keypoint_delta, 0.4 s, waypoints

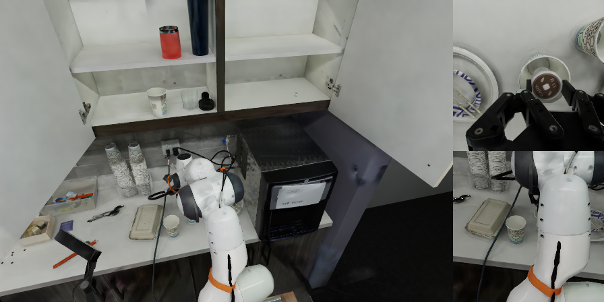R -203 1094 944, 1 100 0, -97 1 -25, 50. Camera 1235, 0 60 80, 100 0 0

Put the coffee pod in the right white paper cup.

R501524498459500492537499511
